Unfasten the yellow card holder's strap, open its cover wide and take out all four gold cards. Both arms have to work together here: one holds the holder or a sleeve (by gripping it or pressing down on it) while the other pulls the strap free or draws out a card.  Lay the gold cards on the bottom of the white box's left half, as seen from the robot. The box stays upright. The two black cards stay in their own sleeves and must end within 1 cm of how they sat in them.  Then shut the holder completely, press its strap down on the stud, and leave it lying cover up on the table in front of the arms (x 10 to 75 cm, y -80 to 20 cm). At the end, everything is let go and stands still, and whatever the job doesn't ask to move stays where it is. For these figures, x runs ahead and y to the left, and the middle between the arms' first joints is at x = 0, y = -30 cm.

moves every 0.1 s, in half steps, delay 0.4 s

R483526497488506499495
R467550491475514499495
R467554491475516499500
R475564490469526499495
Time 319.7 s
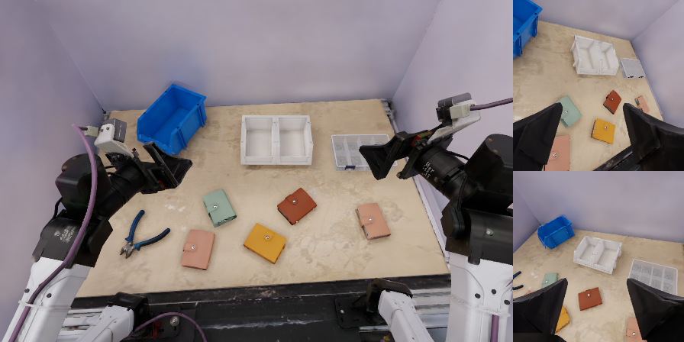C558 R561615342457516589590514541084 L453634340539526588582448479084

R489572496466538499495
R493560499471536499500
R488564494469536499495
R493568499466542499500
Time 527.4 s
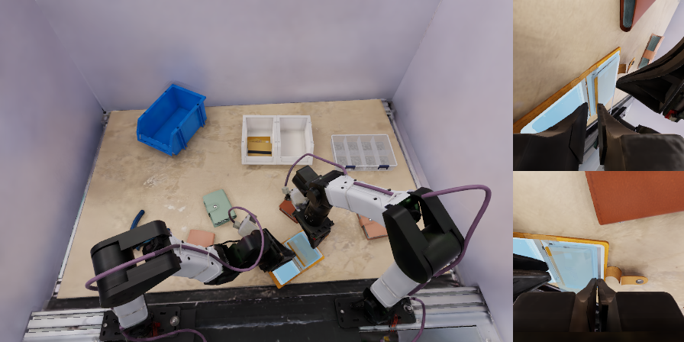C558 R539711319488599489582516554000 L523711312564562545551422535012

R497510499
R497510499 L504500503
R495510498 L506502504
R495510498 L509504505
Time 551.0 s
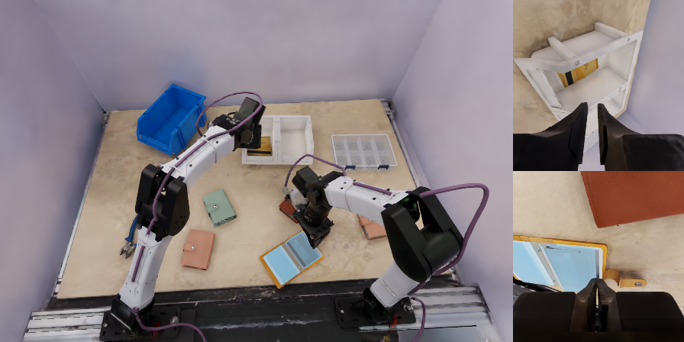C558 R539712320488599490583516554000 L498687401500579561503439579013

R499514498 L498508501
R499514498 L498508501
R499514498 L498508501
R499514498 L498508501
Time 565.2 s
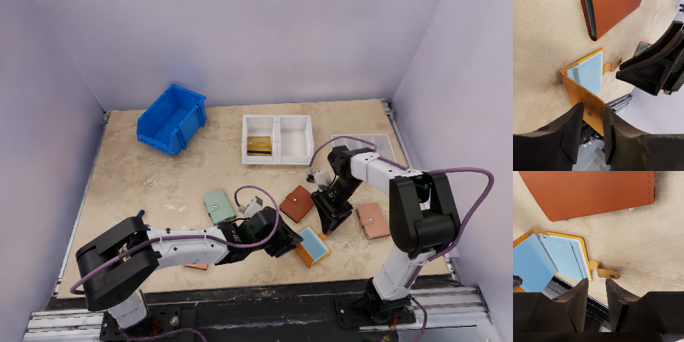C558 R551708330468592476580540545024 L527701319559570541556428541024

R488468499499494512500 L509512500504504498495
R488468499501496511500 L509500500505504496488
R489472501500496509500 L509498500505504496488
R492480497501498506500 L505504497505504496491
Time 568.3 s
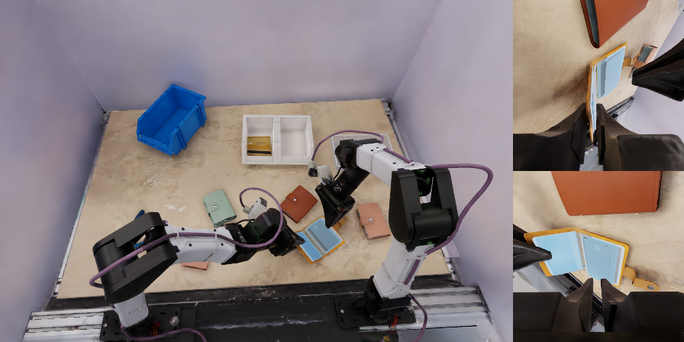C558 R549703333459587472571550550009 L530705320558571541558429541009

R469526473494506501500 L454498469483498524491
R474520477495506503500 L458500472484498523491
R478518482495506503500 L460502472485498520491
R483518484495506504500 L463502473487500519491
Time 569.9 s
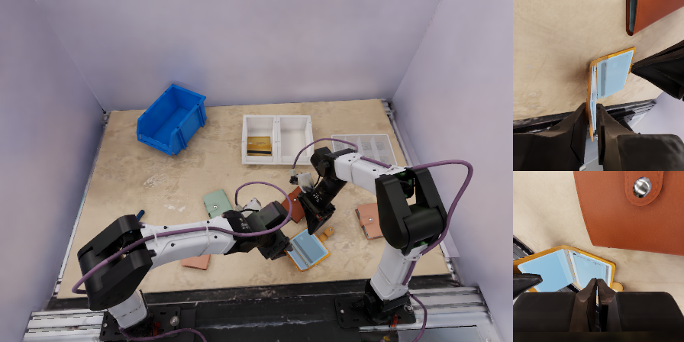C558 R537708329461588472572548550000 L520702313540588527572452550009

R499504494 L485506492497500508491
R500504496 L489508496498500505491
R501506497 L493508499
R501506497 L493508499
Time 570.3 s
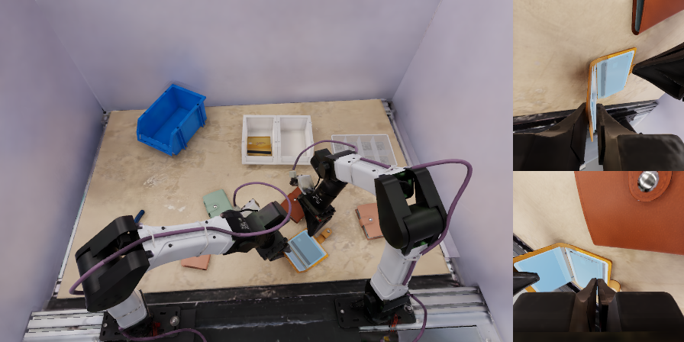C558 R537709327460587471572550548000 L518702311538589525573454552009

L493508499
L493508499
L494506501
L495508498
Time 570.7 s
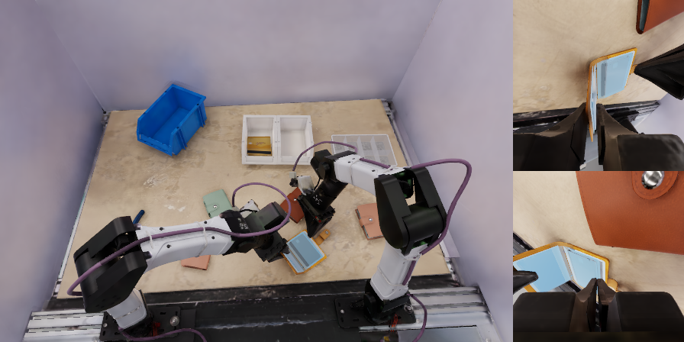C558 R537709327459586470572551547000 L518702311537590525573456552009

L496506500
L496506500
L496506500
L496506500
R500510500 L496506500499500503514
R499520498 L496506500499500503508
R499530498 L496506500499500503525
R498532501 L521490512504498489515
R497522504 L542474522508498480512
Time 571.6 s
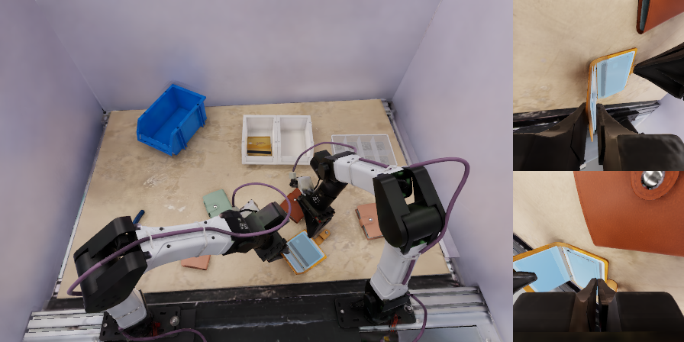C558 R537710326459586470572551547000 L517702311537590525573456552010

R498516505 L544470523509496478500
R499514503 L549460528518498467500
R499514503 L555450531526498457500
R499514503 L559440536532498447500
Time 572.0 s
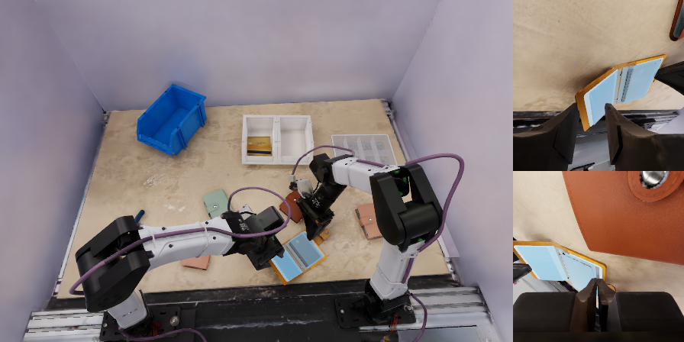C558 R537713326460586469572551547000 L511707307526595520578467553034

R499514503 L558424537536498441500
R499514503 L567416543539498437500
R499514503 L573416547540498436500
R499514503 L578426551537498442500
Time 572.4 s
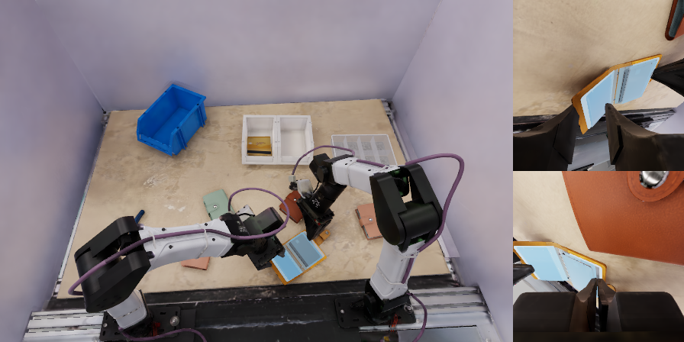C558 R537713326460586469572551547000 L512707308531592523577462552034

R499514503 L580434552533500449500
R499514503 L567438543527500458500
R499514503 L562454541522500467500
R499514503 L552468535516500477500
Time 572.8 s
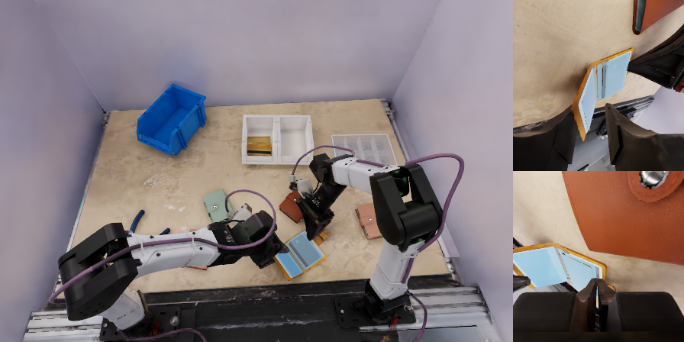C558 R537713326460586469572551547000 L516704311548581534567442546034

R499514503 L550474534513500481500
R499514503 L543470530513500481500
R499514503 L544462532513500481500
R499514503 L543466530513500481500
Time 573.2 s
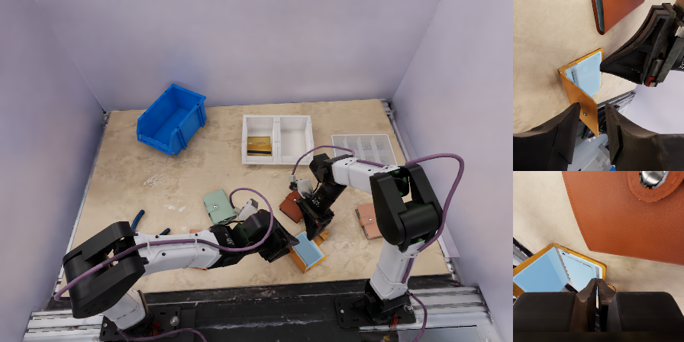C558 R537713326460586469572551546000 L523700315558571540558429541034

R499514503 L546470531513500481500
R499514503 L549474532513500481500
R498514501 L551478533511500481500
R498514501 L550480534511500481500
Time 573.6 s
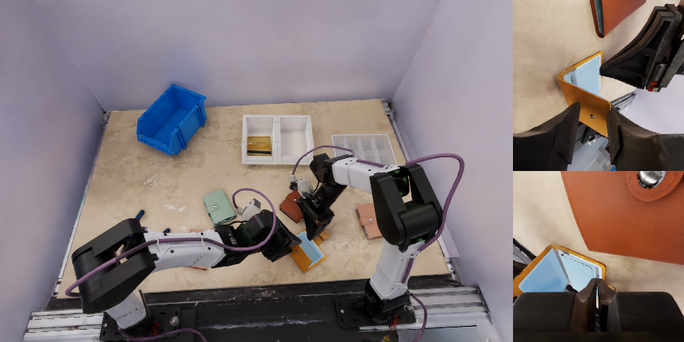C558 R537713326460586469573551546000 L525702316558571540558429540035

R498514501 L547480533511500481500
R498514501 L544482528511500481500
R498514501 L542482527511500481507
R498514501 L541482525511500481500
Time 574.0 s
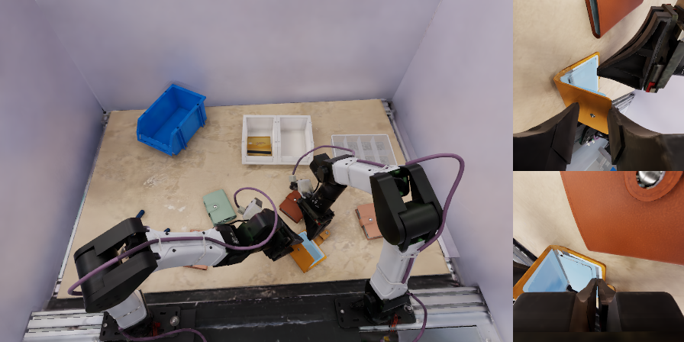C558 R537713326460586469573551546000 L526701317558570541558429540037

R498514501 L540482528512500483500
R498514501 L541482525511500481500
R498514501 L542482527511500481500
R498514501 L540482528512500483500
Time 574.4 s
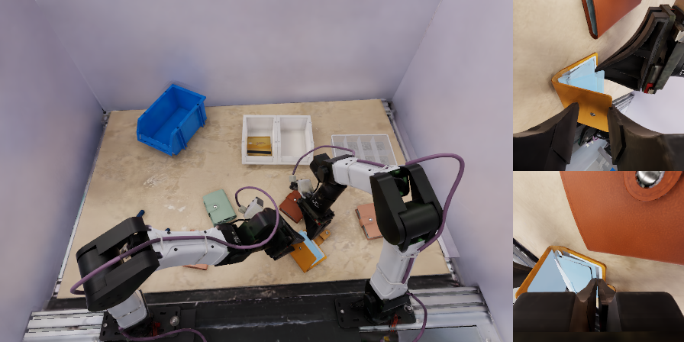C558 R537713326460586469573551546000 L527701317558570541558429540038

R498514501 L540482528512500483500
R498514501 L540482528512500483500
R498514501 L540482528512500483500
R498514501 L540482528511500481500
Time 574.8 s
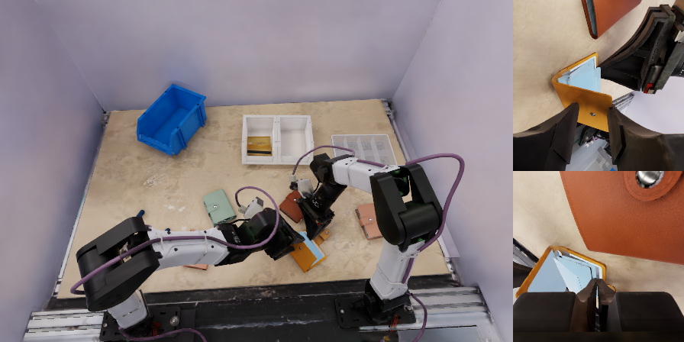C558 R537713326460586469573551546000 L527701317559570541558429540038

R498514501 L540482528511500481500
R500500500 L500500500500500500500
L500500500
hold
L500500504
L502500504500500500514
L501500502500500500512
L501500502500500500510
L507492505
L508488507504500494500
L510488506504500494500
L502480499504500494500
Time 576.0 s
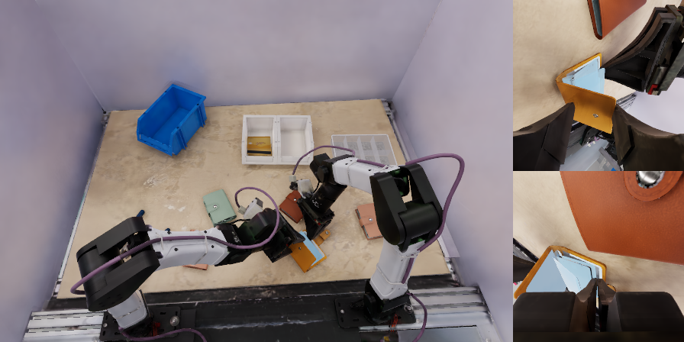C558 R537713326459586469573551546000 L526702317557572540559430541049

L492472493504500494500
L483464488
L474456483
L476460492504500494480
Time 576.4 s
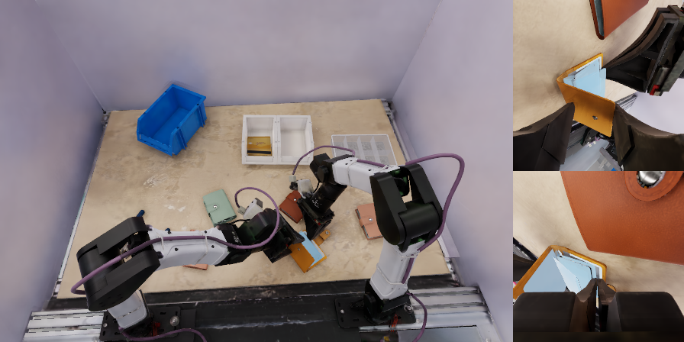C558 R537713326459586469573551546000 L526702317557572540559430541050

L476476500502498495480
L476498505501498497465
L476510505501500497478
L484508512502500495475
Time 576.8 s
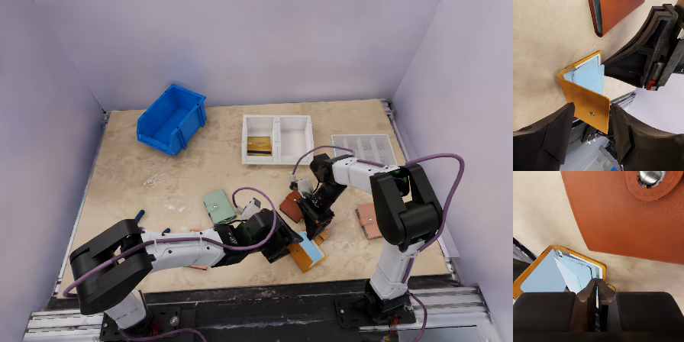C558 R537713326459586469573551546000 L524700316558571541558429540047

L491516518503500496483
L501520526502498499484
L508526531502498499484
L517526536
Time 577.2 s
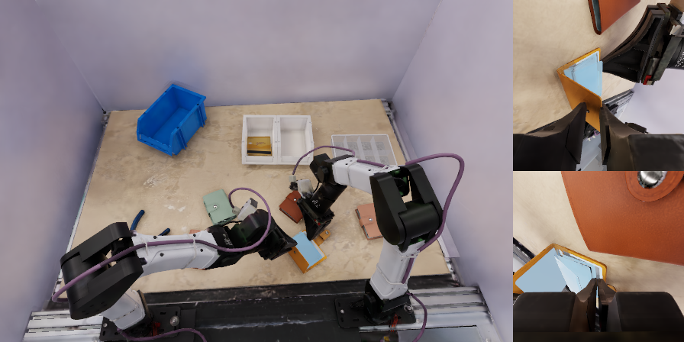C558 R537713326459586469573551546000 L523699315560569540557428540016

L522528541504496500490
L525526543505494502490
L523522542507492501490
L522526541507492501490
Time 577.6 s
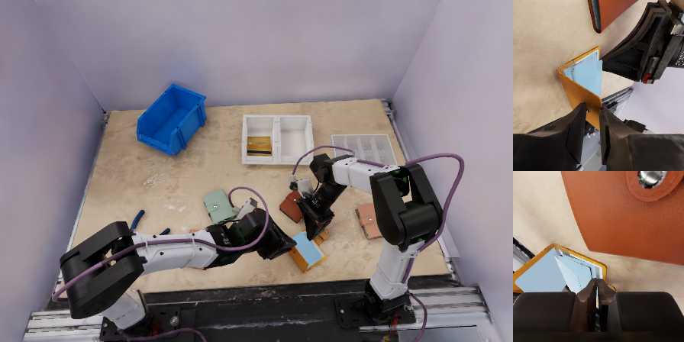C558 R537713326459586469573551546000 L523699315562569538556427539016

L512538534506492504490
L506542531503492507490
L501544526503492510484
L496526520502494508500
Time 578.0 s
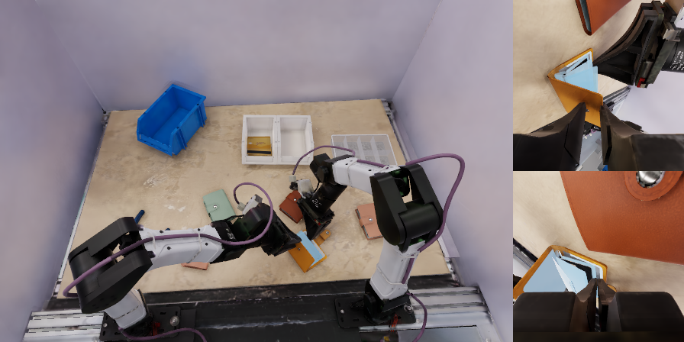C558 R537713326460586469573551546000 L527698318563568537555426539018

R496500497 L494512516503494505500
R496500497 L492510515503494505500
R496500497 L492512515503494505500
R496500497 L492512515503494505500
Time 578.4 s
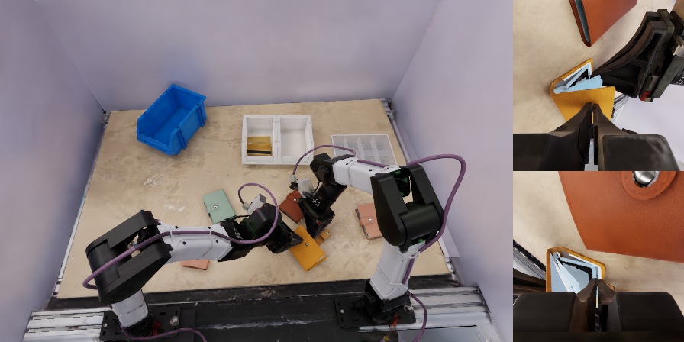C558 R537713326460587470573550547000 L529703321563567539555426539000

R496500497 L492510515503494505500
R496500497 L493510512503494505500
R496500497 L490510511501496506500
R496500495 L492508511501496506500
R496500495 L492508511500496504500
R496500495 L491508509
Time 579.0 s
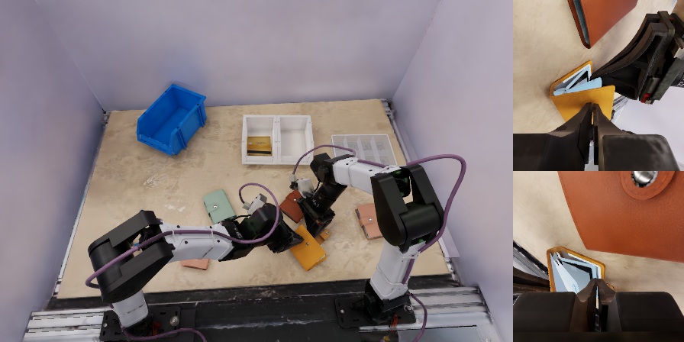C558 R537713326460587470573549547000 L530703321563567539555426539000

R496500495 L491506504
R496500495 L493506503
R494500496 L494504501
R496500495 L498504496
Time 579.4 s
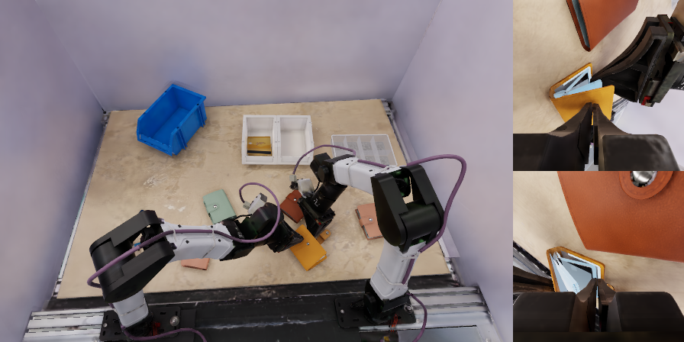C558 R537713326461587470573549547000 L530703322562568541556426538000

R494500496 L499502494
R494500496 L501502493
R494500496 L501502493
R494500496 L501502493
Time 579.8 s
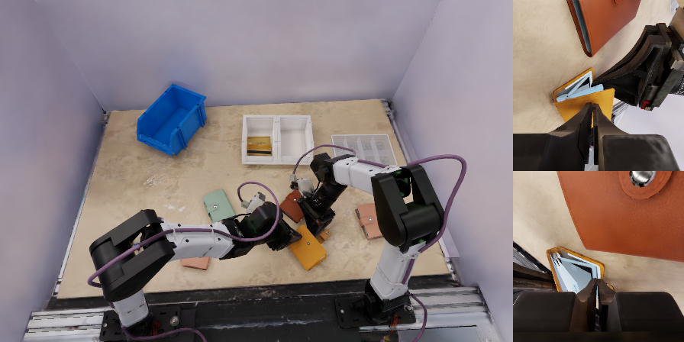C558 R538713326461587470573549547000 L529704323560568542556427539000

R494500496 L501502493
R494500496 L501502493
R494500496 L499502494
R494500496 L501502493
R501490502 L501502493
R508480507 L499502494
R519466516 L499502494
R528450526 L501502493
R542442528496502502514 L508502498
R554440525495502503510 L515498504504502494500
R554448512494502501508 L520494508505502491500
R542458500491500500500 L522486509505502491500
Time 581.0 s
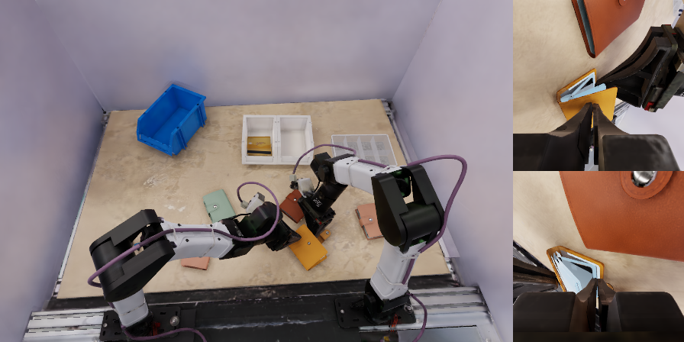C558 R538712327461587470572549548000 L528705323559570541557428540000

R537468493493498499515 L521486508505502491500
R535472494495498498516 L520488508505502491500
R536474496496498500512 L520492508505502491500
R536474496 L520492508505502493500
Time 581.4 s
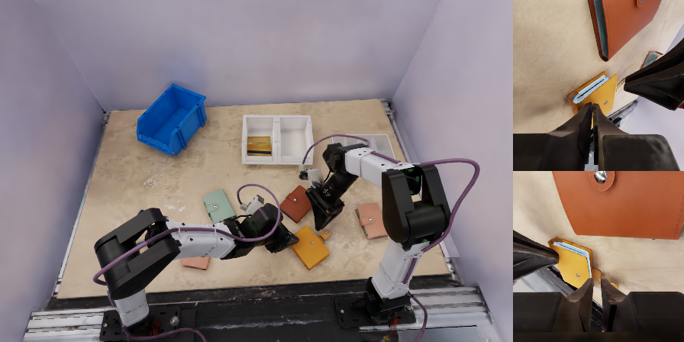C558 R544707332459587472573550547010 L527708323557572540559430541000

R534476497 L517494507504500494500
R527476496 L514496507504500494500
R520476495 L514502507
R515476495 L514508507
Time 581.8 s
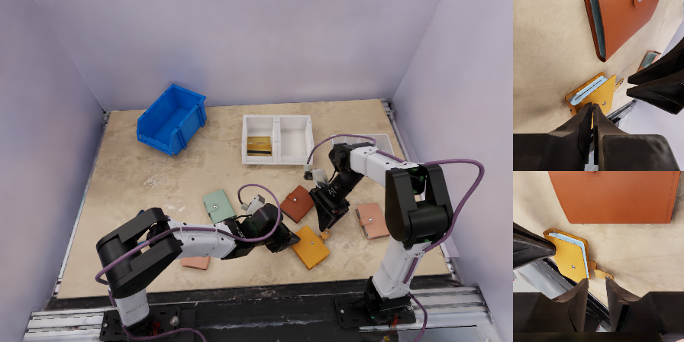C558 R548706331459586470572551547024 L528708323558570540558429541000

R513476494 L512510506
R511476495 L508510503
R510478497 L504510500
R506480499 L502510499
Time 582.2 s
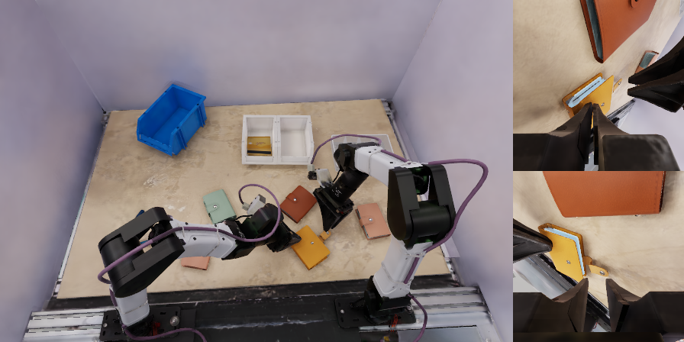C558 R550706331459586470572551548024 L529708324559569541556428540000

R502486499 L502510499
R501492497 L502510499
R500494500 L499508498
R500496504 L498508496
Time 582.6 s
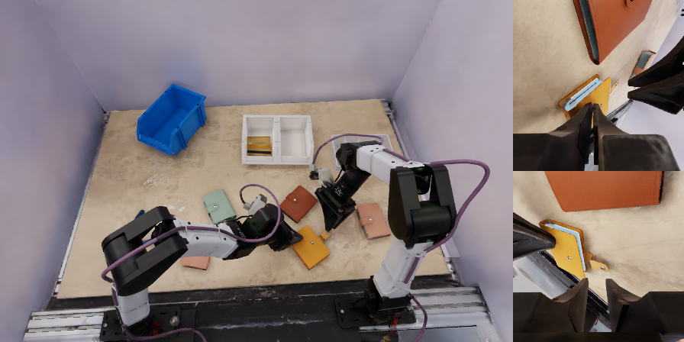C558 R551705331459586469572552547024 L530708324561567542555426539000

R500498504 L496508497
R500500504 L498508496
L498508496
L496508497
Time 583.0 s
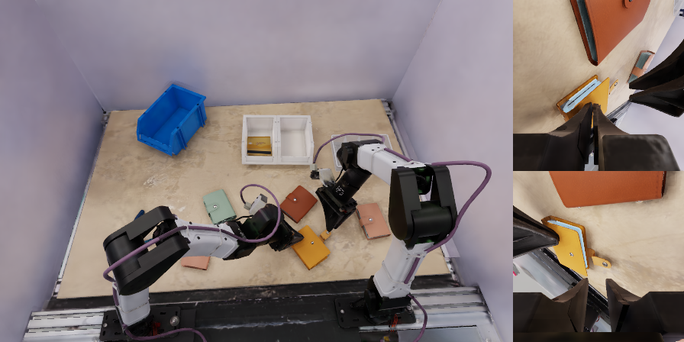C558 R552703330459585468572552546024 L530708325561567542554425539000

L496508497
L496508497
R500518504502500499509 L496508497
R503534505502500499509 L498508496
R500542504502500499507 L496508497
R497548499 L496508497
R491544486 L496508497
R488538479493500499500 L496508497
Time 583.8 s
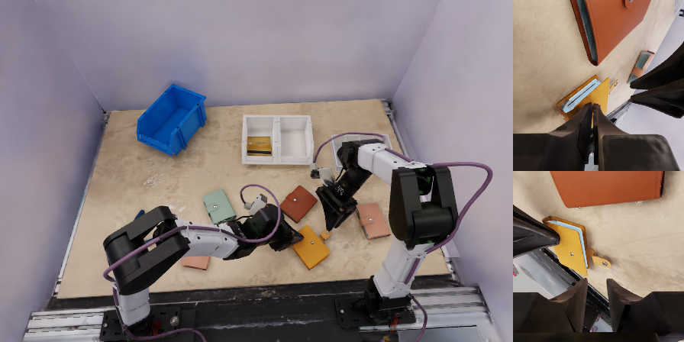C558 R552703331459586469572551547030 L531708325561567542554425539000

R484532476491502500500 L496508497
R478528473490502498500 L496508497
R476514474490502498500 L496508497
R477502475491504500500 L496508497
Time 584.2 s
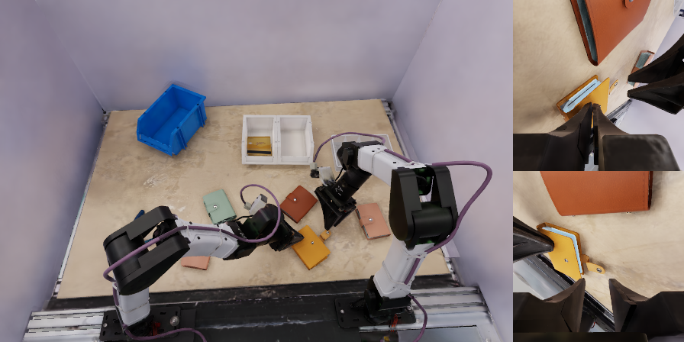C558 R552706332459587472572550549033 L531708325561567542554425539000

R478488477493504499500 L496508497
R477478475493504499500 L496508497
R472472469494504501500 L496508497
R468468466491504500500 L496508497
